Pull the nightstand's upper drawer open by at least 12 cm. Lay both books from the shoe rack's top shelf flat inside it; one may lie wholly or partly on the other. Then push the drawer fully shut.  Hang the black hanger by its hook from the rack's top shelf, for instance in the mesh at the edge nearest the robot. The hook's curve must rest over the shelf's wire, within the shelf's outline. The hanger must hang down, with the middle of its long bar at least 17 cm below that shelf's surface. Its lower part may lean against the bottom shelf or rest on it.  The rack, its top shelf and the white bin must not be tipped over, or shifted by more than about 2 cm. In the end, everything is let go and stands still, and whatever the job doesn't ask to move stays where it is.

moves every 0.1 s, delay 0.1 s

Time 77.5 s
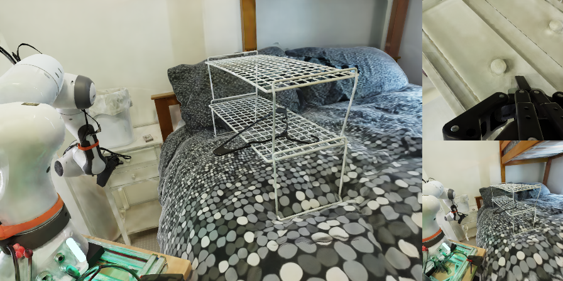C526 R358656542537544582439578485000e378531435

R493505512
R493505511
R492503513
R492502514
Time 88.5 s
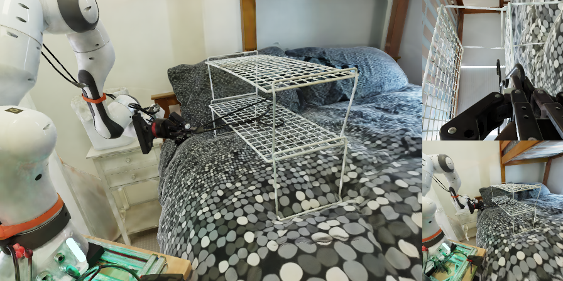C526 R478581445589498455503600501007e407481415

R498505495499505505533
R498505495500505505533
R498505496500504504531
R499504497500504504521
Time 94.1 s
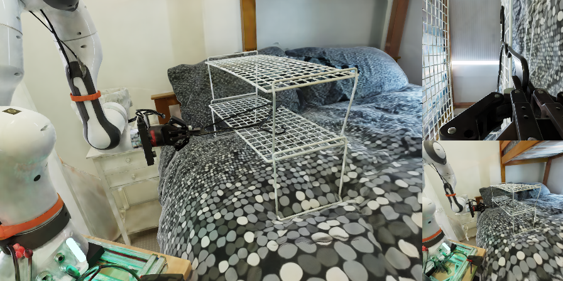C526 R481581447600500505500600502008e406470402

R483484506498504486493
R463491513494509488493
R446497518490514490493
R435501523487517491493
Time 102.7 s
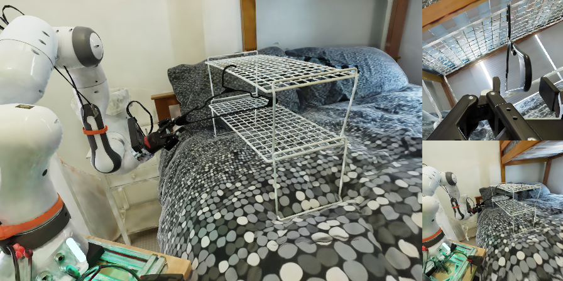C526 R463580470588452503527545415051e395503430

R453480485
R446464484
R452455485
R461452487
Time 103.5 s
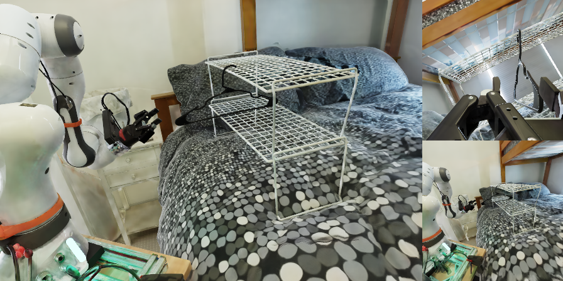C526 R443568468588452504528545415051e387494425

R497488488
R497491489
R497492489
R497491490
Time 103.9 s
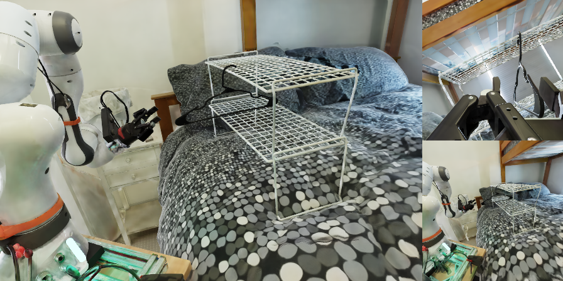C526 R443567467588452504528545415051e387492424

R497492492
R499493494
R501496497
R502499498
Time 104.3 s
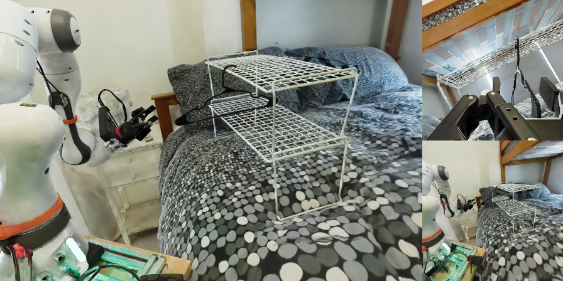C526 R441565466588452502526545415051e387491423

R502501499
R501502500
R500502501
R499502501
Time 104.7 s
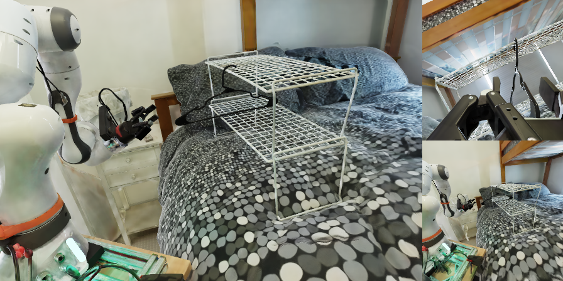C526 R442564465588452501526545414051e387490423

R499502501
R500502501
R500502501
R500502501
R500502501
R500502501
R500502501
R500502501
R500502501
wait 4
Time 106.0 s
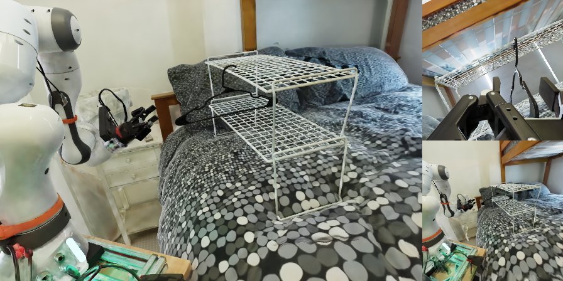C526 R442565465588453502526545414051e387490423

hold
hold
hold
hold
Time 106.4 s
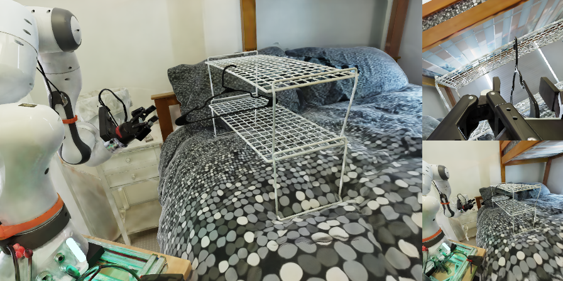C526 R442565465588453501526545415051e387490423

hold
hold
hold
hold
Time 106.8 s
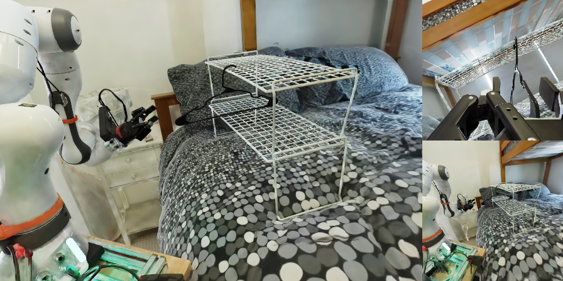C526 R442565465588453501526545415051e387490423

hold
hold
hold
hold
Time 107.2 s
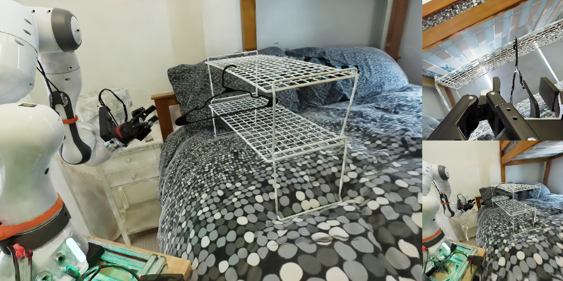C526 R442565465588453501526545415051e387490423

hold
hold
hold
hold
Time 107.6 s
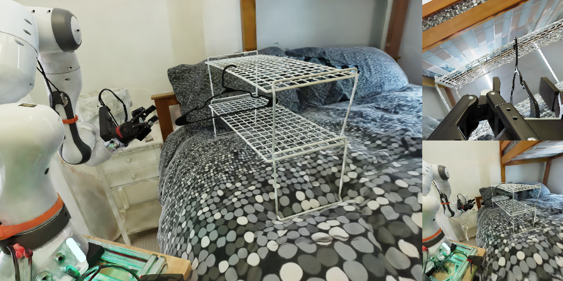C526 R442565465588452501526545415051e387490423

done
